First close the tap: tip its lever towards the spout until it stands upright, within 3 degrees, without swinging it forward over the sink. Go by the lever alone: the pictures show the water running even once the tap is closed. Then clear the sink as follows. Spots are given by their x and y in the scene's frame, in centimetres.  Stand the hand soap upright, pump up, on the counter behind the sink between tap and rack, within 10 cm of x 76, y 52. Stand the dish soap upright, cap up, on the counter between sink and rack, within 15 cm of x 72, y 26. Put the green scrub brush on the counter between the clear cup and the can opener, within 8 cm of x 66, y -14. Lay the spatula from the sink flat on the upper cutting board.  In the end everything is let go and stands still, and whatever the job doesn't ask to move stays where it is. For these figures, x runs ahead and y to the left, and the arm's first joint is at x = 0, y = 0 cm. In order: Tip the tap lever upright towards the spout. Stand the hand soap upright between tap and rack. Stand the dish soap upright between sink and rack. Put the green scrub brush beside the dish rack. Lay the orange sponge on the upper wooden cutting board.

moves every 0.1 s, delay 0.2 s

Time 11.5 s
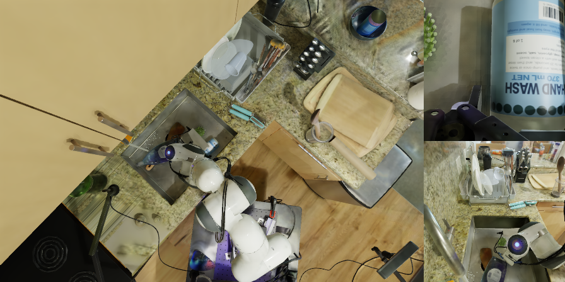C582 R498871285546588511564475427088e518720227

hold
hold
hold
R500500500500500500460
R500500500500500500460
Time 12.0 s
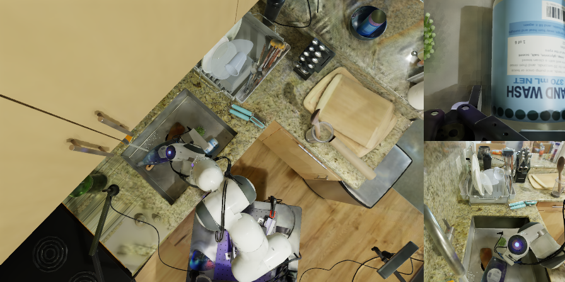C582 R498873285546588511564475427088e518721227

R500500500500500500460
R500500500500500500460
R500500500500500500460
R500501500500500500460
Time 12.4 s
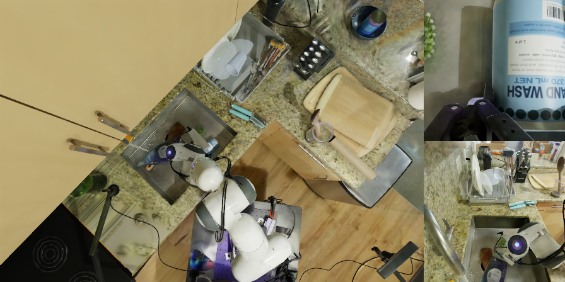C582 R498872286546588511564476427066e518721227

R500501500500500500460
R496477502504503505460
R491453504508507510490
R488436508509509514490
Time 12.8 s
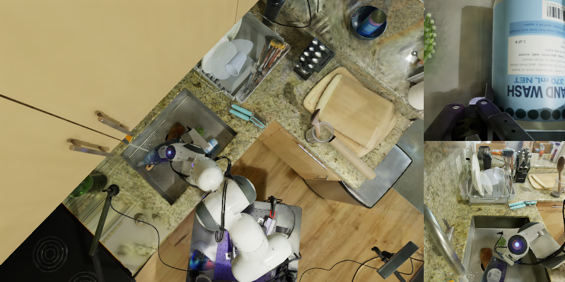C582 R497872286545589511564477426065e519719226

R487440510507510514490
R483456517506510515490
R481460522506510515490
R480462524505510516490
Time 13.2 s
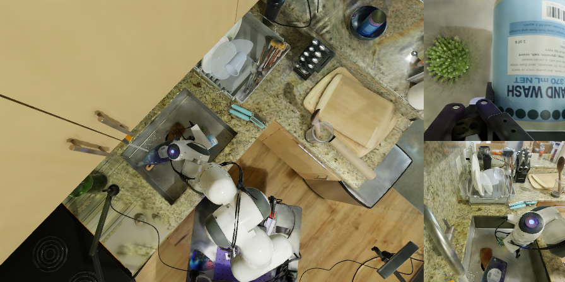C582 R491850291529594517555498417065e527705218

R480464525504510516490
R481470526504510515490
R481474525504509514490
R481477523504509514490
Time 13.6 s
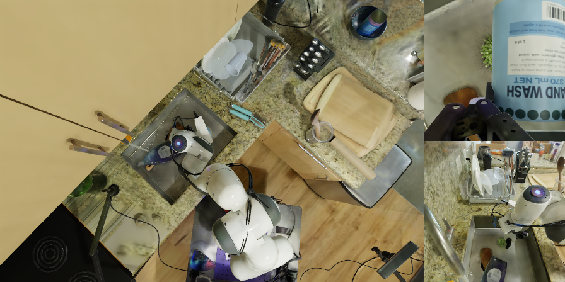C582 R483835302510597522540516410065e533700215

R483478523504509515490
R485479525505509515490
R483481526505508516490
R482485527505509517490
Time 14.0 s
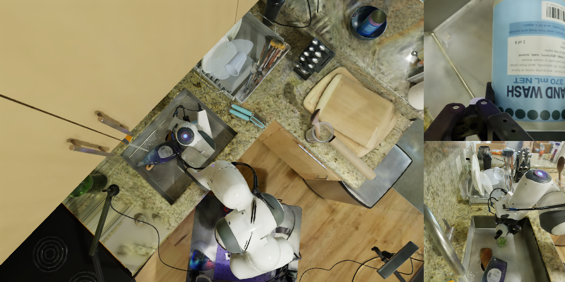C582 R475826312493596528522528407065e535700215

R483488527505509517490
R484488528504509517490
R482486528503508517490
R482486530502508518490
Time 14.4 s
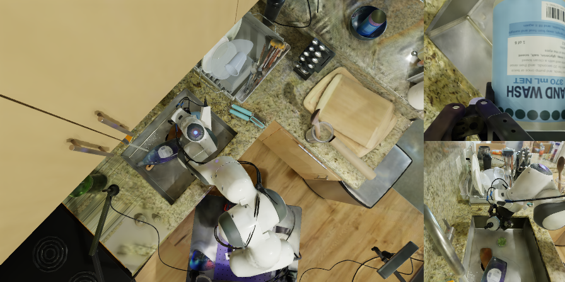C582 R468820323475590536501538407065e538702220

R483487531502508518490
R482488530502508517490
R482486530501507517490
R481486529500507518490
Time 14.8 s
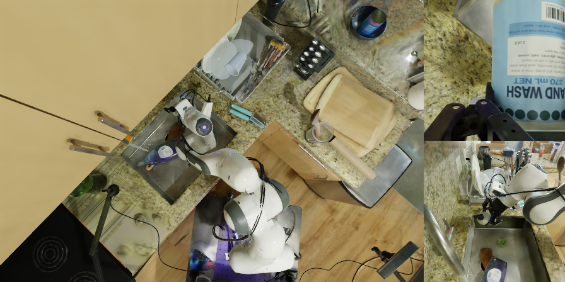C582 R461815335459580543479537410065e542708228

R483486531500507518490
R483488531500507517490
R479487530499507518490
R481490531499507518490
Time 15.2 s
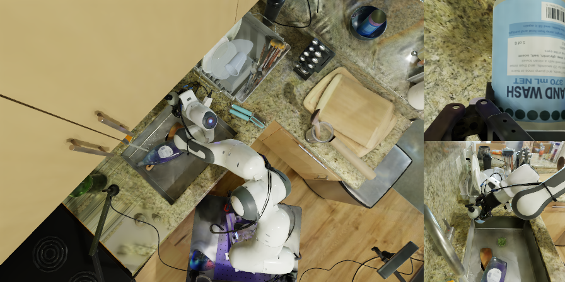C582 R454810348445568548460529413065e548719237

R484493531499507518490
R484502527499506517490
R485506521499504515490
R489507517500503512490
